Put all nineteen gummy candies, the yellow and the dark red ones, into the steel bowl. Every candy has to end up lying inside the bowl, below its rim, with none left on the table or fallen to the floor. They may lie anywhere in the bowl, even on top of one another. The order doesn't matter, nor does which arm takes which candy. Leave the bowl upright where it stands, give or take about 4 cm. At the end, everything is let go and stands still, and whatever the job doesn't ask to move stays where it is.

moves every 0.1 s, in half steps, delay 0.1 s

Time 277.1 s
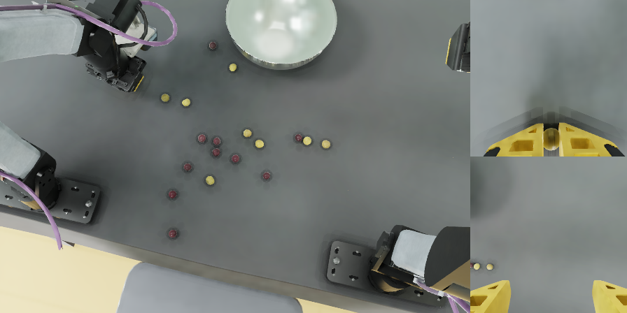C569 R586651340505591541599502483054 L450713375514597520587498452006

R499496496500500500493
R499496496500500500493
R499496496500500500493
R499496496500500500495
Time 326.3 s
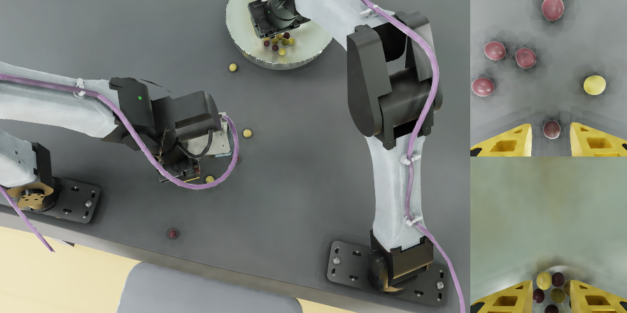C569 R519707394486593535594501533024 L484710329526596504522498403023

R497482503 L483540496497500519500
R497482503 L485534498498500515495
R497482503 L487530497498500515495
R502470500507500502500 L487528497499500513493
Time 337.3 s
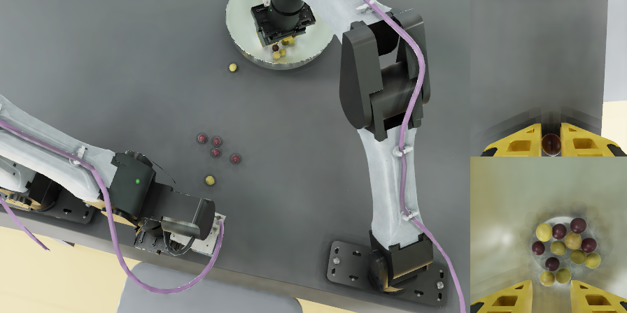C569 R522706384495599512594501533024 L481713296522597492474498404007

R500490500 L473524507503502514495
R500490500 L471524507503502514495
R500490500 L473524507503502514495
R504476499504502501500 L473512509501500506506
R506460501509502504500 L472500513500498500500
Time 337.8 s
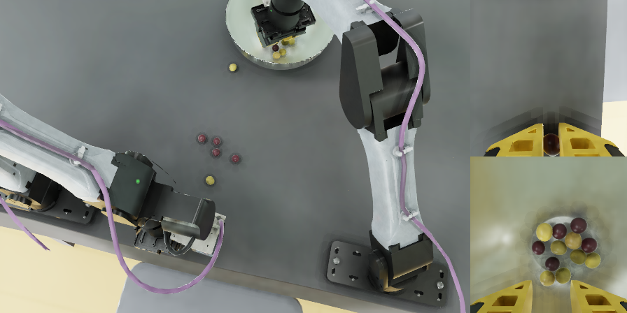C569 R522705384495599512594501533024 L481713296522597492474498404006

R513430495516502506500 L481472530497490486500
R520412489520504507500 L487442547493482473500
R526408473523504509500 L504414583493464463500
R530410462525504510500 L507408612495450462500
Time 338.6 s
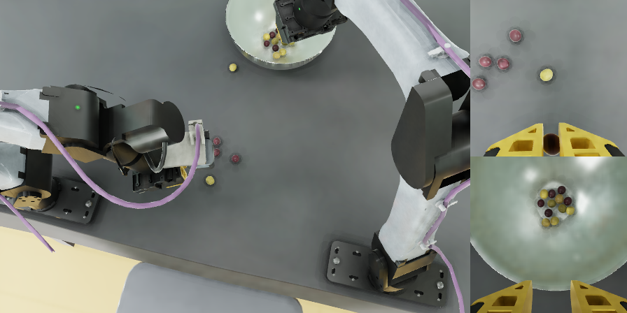C569 R530678368487594531594502533024 L482692327549587508519498402007

R495484415528488512500 L501440656496440509500
R481496414528482512500 L501452656494444516500
R457518416523474511500 L513466651489454521500
R442532422521470511500 L522472647487462522500
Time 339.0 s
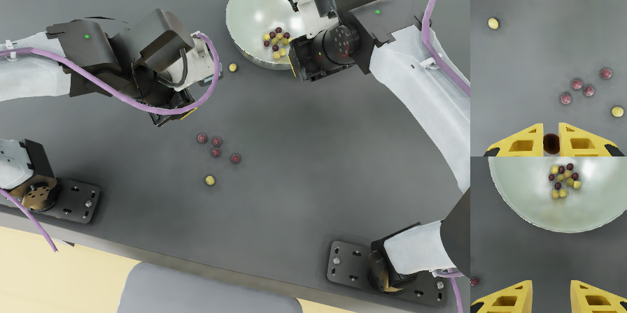C569 R531675349481590539591502540024 L485682356541589522552498415007

R416548434515462509500 L546484635486474520500
R401560442510460506500 L563494622486482518500
R388570454502458501500 L583514603487492515500
R381580461498458499500 L593528592487498515500
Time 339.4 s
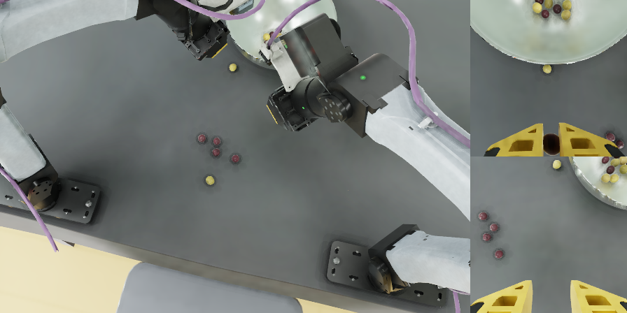C569 R520683334471589535580502560024 L499679380532592523563498422007

R387590474492464494500 L590556573486500518500
R394602479489470488500 L585576559486502518500
R419598487489478488500 L564598536484504520500
R434584498491486490500 L548608519483504523500
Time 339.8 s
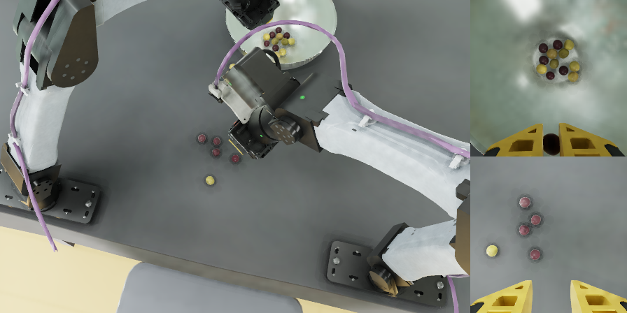C569 R507696327474594522567501574024 L517689395528594520563498422007

R455568509494494493500 L526594506484504520500
R468560512494496493500 L516576496486504518500
R478552510497498495500 L499548488489504515500
R482546509497498497500 L494530485490502511500
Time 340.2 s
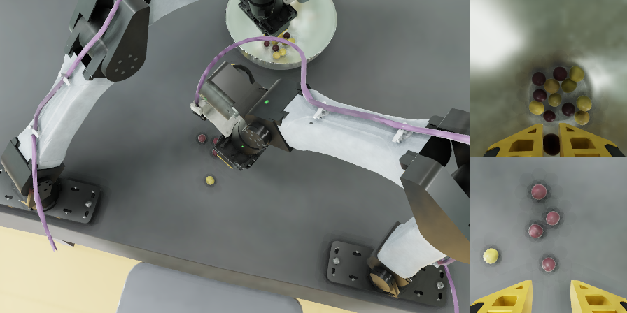C569 R505705326480597516565501576024 L522702398522596515563498422007

R482532509 L490518484492502510500
R480526509 L490514486494502508500
R482522509 L490516486494502508500
R482522509 L490518486494502508500
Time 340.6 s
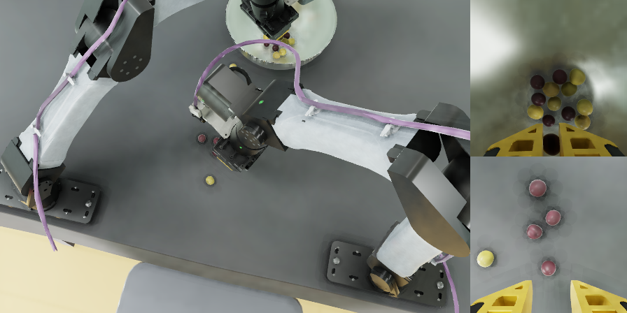C569 R505706326480597515565501576024 L522703398522596515563498422007

R483522508 L490518484494502508500
R483522508 L488518484494502508500
R485518506 L490516486494502508500
R489510505 L491516488494502508500
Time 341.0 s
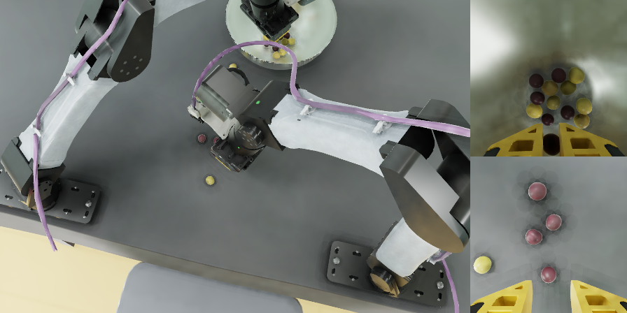C569 R503708327481597515565501576024 L522703397521597514562498422007

R493502504 L492514492495502505500
L497504497
L502492501
L502490501
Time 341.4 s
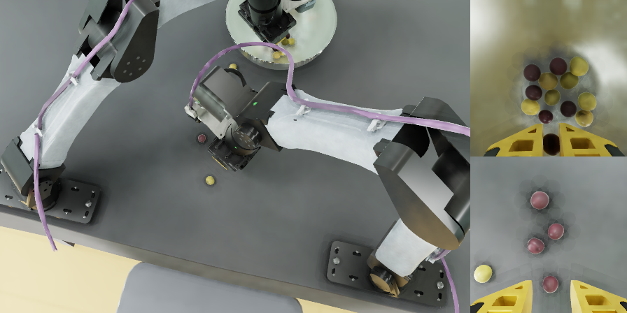C569 R502708328479596516564501576024 L521706396518598512562498422007

L502490501
L502492501
L503492503
L503492503
L503492503
L503492503
L500492502
L500494502
L500494502
R505514495495500495500 L502486501503500497518
R508526490494500491500 L503476503503500495518
R509534487491500490500 L503476503503500495511
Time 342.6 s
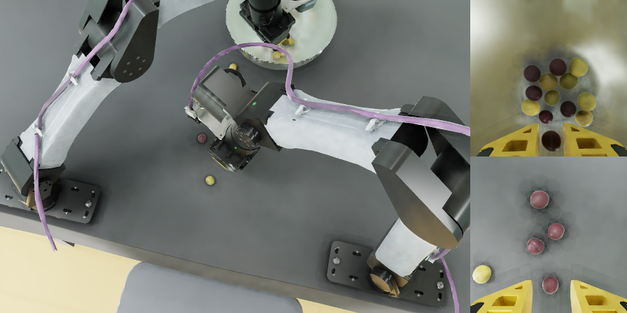C569 R503710327481597515564501576024 L521706396518598512562498422023

R511534487491500490500 L503476503
R511530487491500490500 L503478503
R511530487491500490500 L503478503
R511528487492500492500 L504460501506500492500
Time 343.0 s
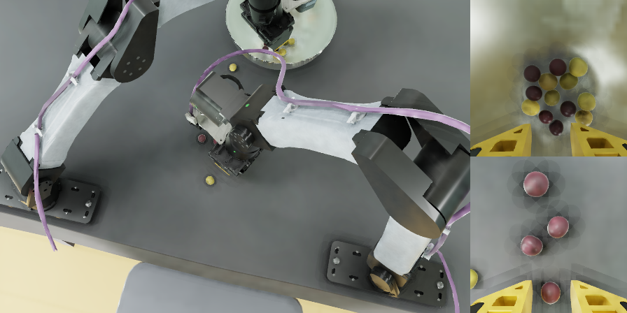C569 R504715326486598511564501576024 L521706396518598512562498421024

R511526487492500492500 L504444499508500490500
R511528487492500492495 L497412497513500485500
R513530486492500492495 L490388492516498480500
R513528486494500491493 L472382488517498477500
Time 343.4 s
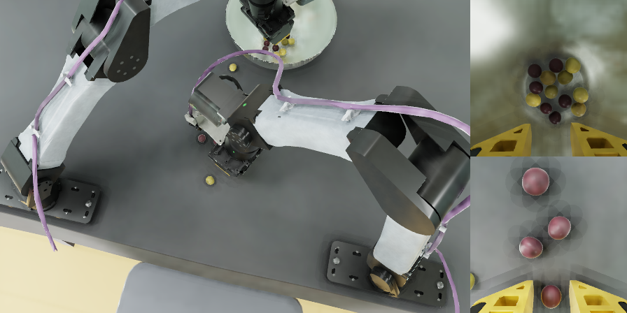C569 R504715327486598510564501576020 L520696395522596515562498421024

R515526486494500493493 L465384490519496475500
R518510489497502497493 L446404489519494477500
R524494490500504500494 L434420490518492479500
R538458505509510510495 L417448488514488482500
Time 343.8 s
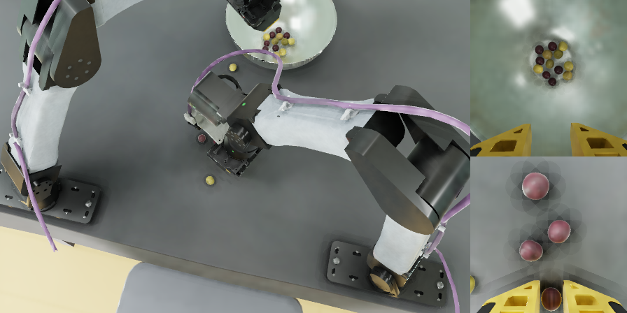C569 R503715327486598511564501576010 L511679389531593522562498422024

R554420518517518518495 L409466490514486482500
R572384548525530527495 L408492477513488485500
R584366572530540530495 L412510468511490487500
R597382585524546523495 L427526454511496487500
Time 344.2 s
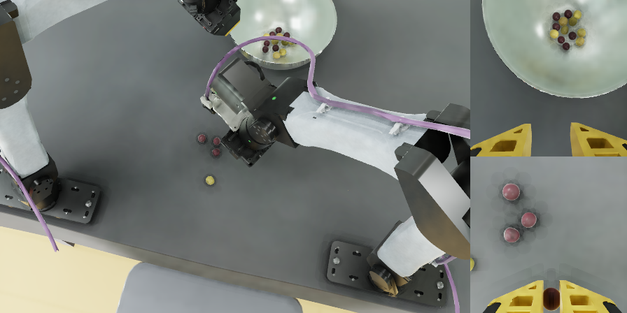C569 R510700335475593526573501568008 L493676383533591526566498425024

R604402588518548514506 L440538447509498487500
R586422607510546508500 L467548432510508489500
R568422625510544506500 L491552420508516490500
R539456641502536501500 L522554406506528490500
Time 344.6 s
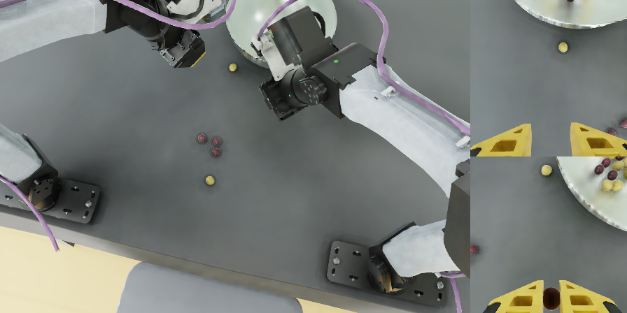C569 R523686353476588541588502548008 L482684370534590526564498423024

R522500641491530496500 L541556399504534493500
R503552631482522492500 L553554407503536495500
R493574621477518491500 L557556412501534498500
R484586603480514493500 L546556435498526500500
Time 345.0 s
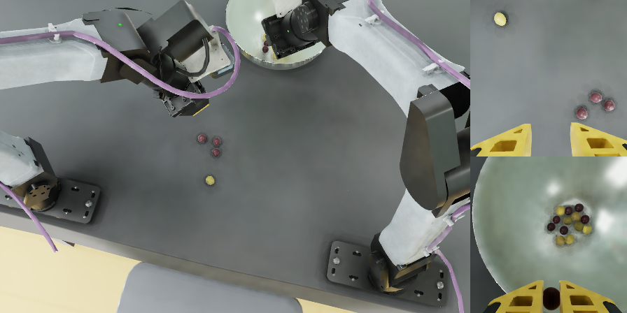C569 R521690378483591538593502538008 L489691352538591517546498411024

R480588587482510492500 L534568453496518507500
R485574557486508493500 L513578476493508514500
R491558539488508495500 L499580488492502516500
R502534516491508496500 L492568494493500514500
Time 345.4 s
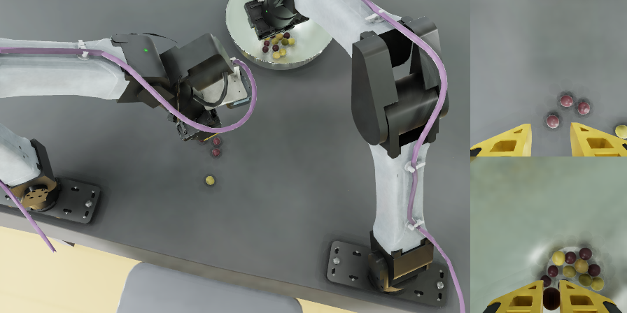C569 R516704390486594531593502537008 L493699346533593512538498408024

R507518504493508496500 L490558494495500512500
R512508497495508497500 L493542496498500507500
R511506495495506497500 L495534495
R511508495495506497500 L495528497
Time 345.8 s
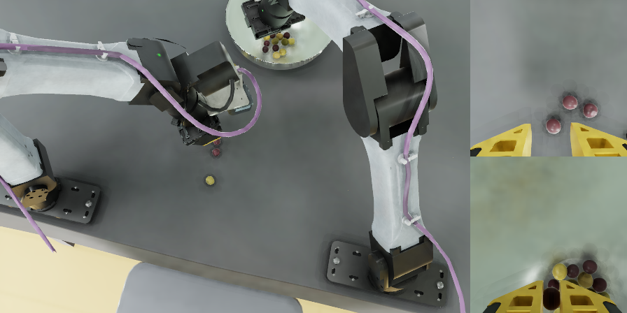C569 R516705391486594531593502536008 L492703346530595510538498408024

R511508495495506497500 L495528495
R511508495495506497500 L495528495
R511508495495506497500 L495528495
R510506498497506497500 L495524497
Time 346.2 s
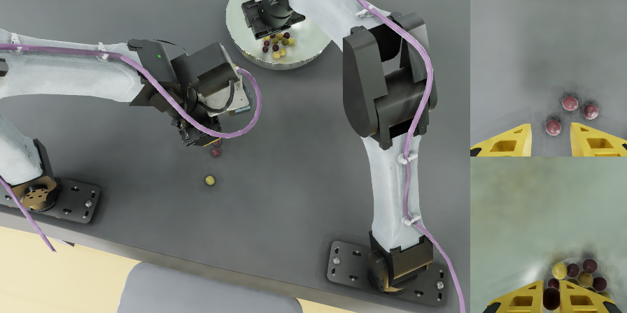C569 R516706391487594530594502535008 L492705346529595510538498408024

R508504498 L500512498
R506502501
R504500501
hold
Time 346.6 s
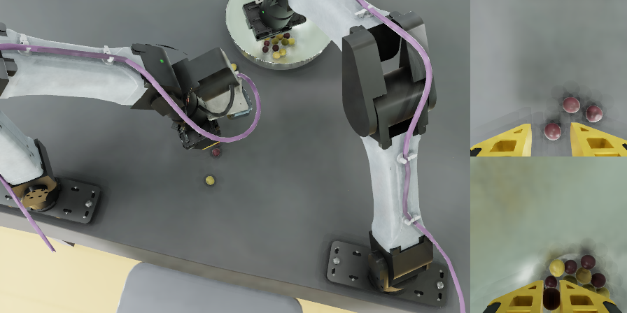C569 R517706391488595529594501534008 L492707345529595510538498408024

hold
hold
hold
R500490502502500501517 L490512494497500505500
R499482504502500501517 L484524492496500509500
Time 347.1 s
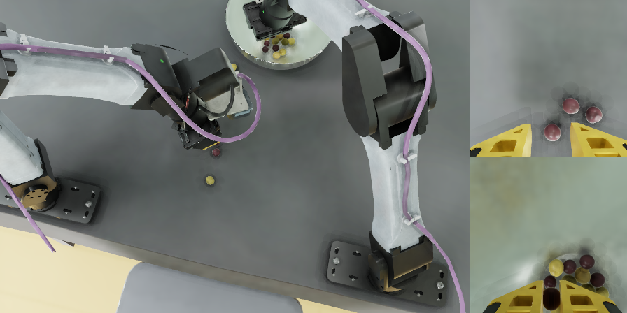C569 R517706391489595529594501533013 L492707345529595510538498408024

R499482502502500501511 L481532490495500514500
R499482502 L484536492495500514500
R498488500 L486532493495500514500
R500490500 L486528495495500512500
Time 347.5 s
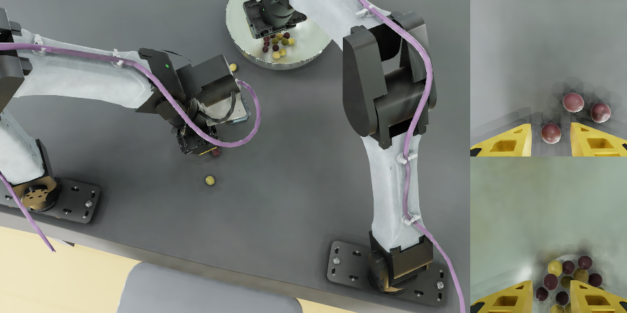C569 R517705391489595530594501533024 L489712344523597507538498407024

R505478497505500503500 L488524495496498509500
R511466495507502502500 L486528495497500511500
R523440484512502505500 L486528495497498511495
R533414473516504508500 L486530495495498512495
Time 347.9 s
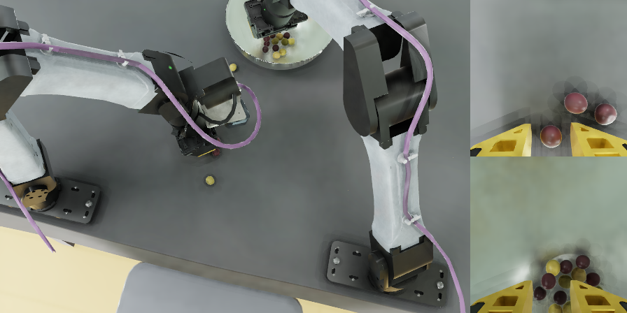C569 R519705391489595529595501532024 L489713344522597507537498407022

R537384456523502511500 L486528495495498512493
R533362451532500513500 L485526498497498511493
R525366434534498514500 L484516500498496507493
R520378421536494514500 L480502503499496504494
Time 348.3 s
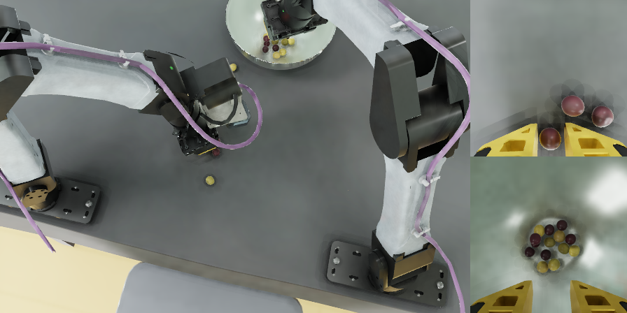C569 R525691381487592536595502530024 L490713344522597507537498407013

R512400406536490514500 L480472519502490493495
R501414397536486514500 L480444534507484486495
R484432393537480516500 L486412567513474476495
R466444389537472516500 L498386591515468469495
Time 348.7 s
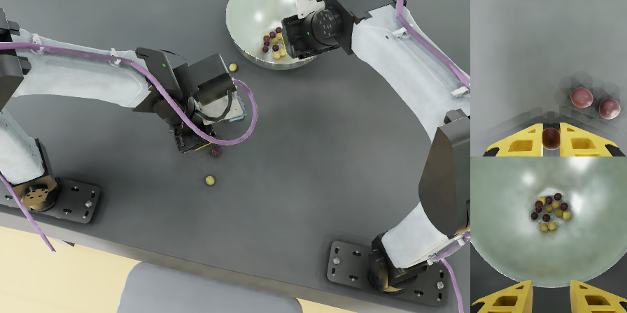C569 R530680364482587546595502532024 L488708347527596510542498409007

R444466390533464517500 L508380609516466471495
R429482394531458515500 L525374617516468473506
R405502400524452513500 L550376619515474478500
R392518403517446510500 L563386614512478483500
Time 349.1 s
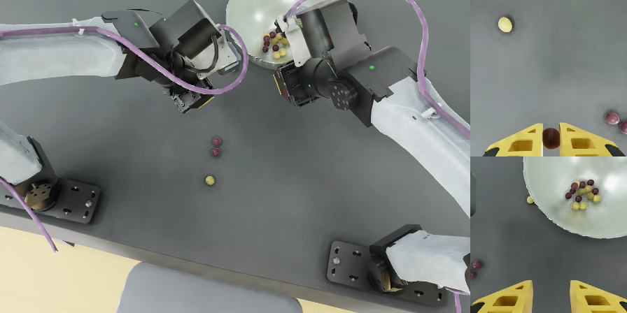C569 R522679344469582549587503550024 L491691365539589524556498417007

R383532411510444508500 L580424606506484492500
R380540414505446505500 L585458601500486500500
R379548421502448501500 L590498591495490505500
R378562425497450497500 L591520587494490508500
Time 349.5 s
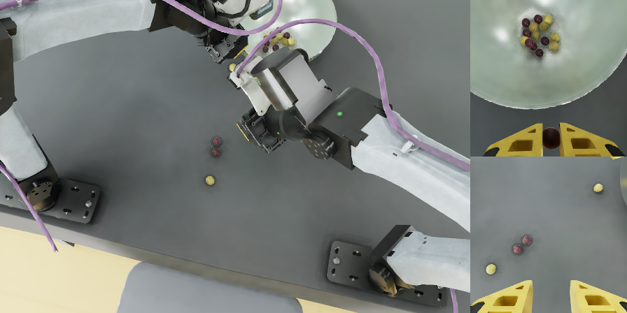C569 R506686330459583538570502572024 L508682381542586528559497419007

R395572433494456493500 L589546577492492510500
R406566443494462493500 L585560570492494510500
R424552461497472497500 L574566556494494510500
R434538475500478500500 L564566544494496510500
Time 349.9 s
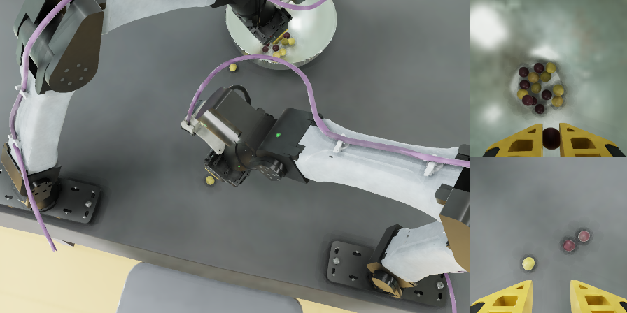C569 R496702319464591523556501583024 L525694393538589525560497420007

R453528487500484502500 L545552532496496507500
R467528492498488500500 L534536522497496505500
R476522494499490502500 L515520511497496505500
R476516494499490504500 L507508504499496504500
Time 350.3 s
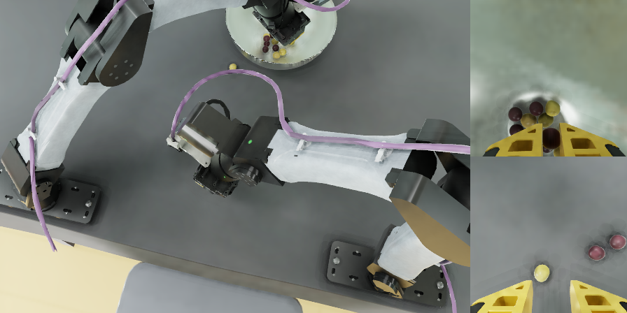C569 R494709317470594518554501584024 L531703397536590524560497420007

R476502496502490508500 L501500504
R474494496504490509500 L499496504
R474490496505492511500 L499496504
R474490496505492511500 L499496506
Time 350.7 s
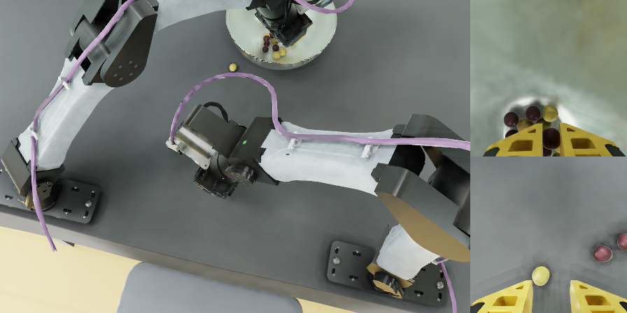C569 R494710317471594518553500585024 L531703397535591524560497420007

R474490496502492510500 L499496504
R476490494502492510500 L499496504
R480492495502492508500 L499498504
R484492496502494508500
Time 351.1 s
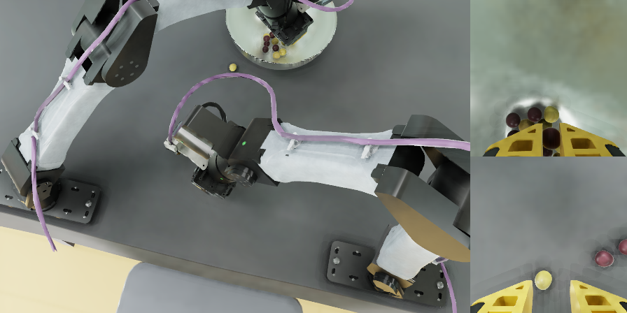C569 R493710317469593519552500586024 L532703398535591524561498421007

R491494498501496504500 L496502501
R495496497 L496502499
hold
hold
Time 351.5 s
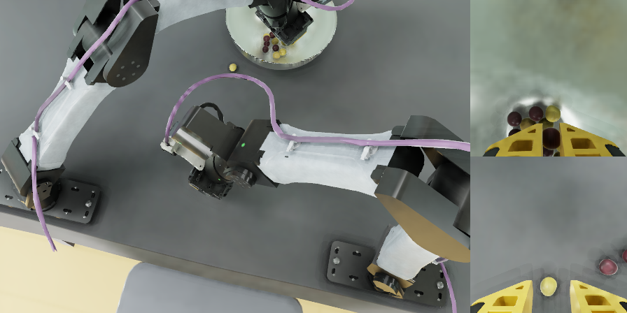C569 R491710317467592518550501587024 L531703398534591524562498421007

hold
hold
hold
R503512497497500497500 L500490500501500498517
R504524493496498493500 L502480501501500496517
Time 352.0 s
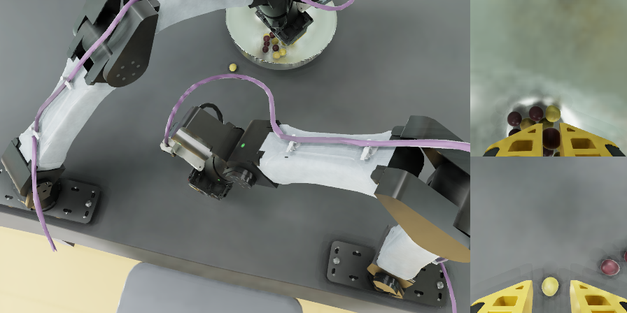C569 R491710317467592518550501587024 L531703398534591524562498421013

R508534490493498489500 L502480501501500496511
R512544489493498487500 L502482501
R512544491493500487500 L497470505504500493500
R515542492493500487500 L494458508506498490500
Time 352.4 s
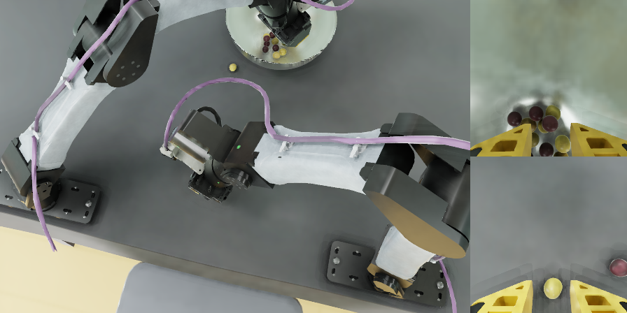C569 R492713316470594516549501587024 L531703398534591524562498421023

R513540493493500487500 L486436510511498485500
R513538493493500489500 L485404514517496475500
R511532495496500491495 L480368519524496465500
R515534492495500489495 L480346526531494457500
